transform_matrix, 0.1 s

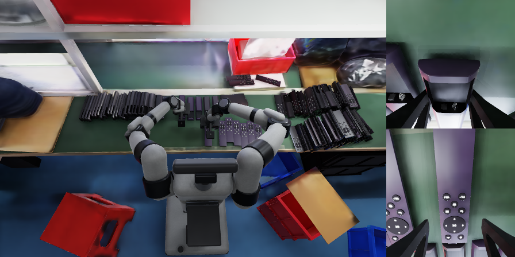R 394 -76 60, 0 0 -100, 5 100 0, 57. L 541 79 13, 35 -1 -94, 2 100 -1, 41. Camera -184 47 1194, 45 -3 -89, -4 -100 1
right matrix: -0.998 0.055 -0.004 0.394 0.055 0.999 0.001 -0.076 0.004 0.001 -1.000 0.060; gripper: 0.057
left matrix: -0.938 0.015 0.346 0.541 0.013 1.000 -0.010 0.079 -0.346 -0.005 -0.938 0.013; gripper: 0.041

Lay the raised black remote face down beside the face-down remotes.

right matrix: -0.998 0.055 -0.004 0.394 0.055 0.998 0.001 -0.076 0.004 0.000 -1.000 0.053; gripper: 0.058
left matrix: -0.938 0.015 0.345 0.540 0.010 1.000 -0.017 0.079 -0.345 -0.013 -0.938 0.013; gripper: 0.053
